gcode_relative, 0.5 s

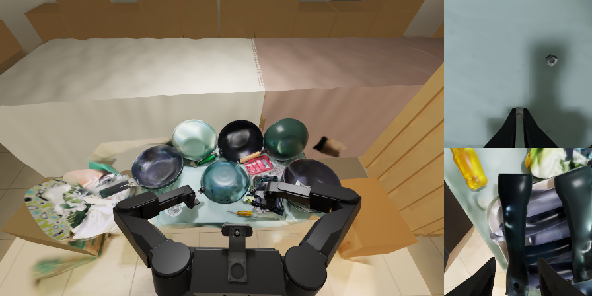R 387 -196 90, 0 0 -100, 95 -32 0, 42. L 404 239 12, 0 -1 -100, -76 -65 1, 7. Camera -107 37 1171, 64 2 -77, 2 -100 -1

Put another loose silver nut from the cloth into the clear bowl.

T1 G91 G1 X0.0 Y0.0 Z0.0 A0.0 B0.0 C0.0 S42.4
T2 G91 G1 X-4.7 Y15.5 Z71.5 A0.2 B-0.3 C-0.1 S0.0
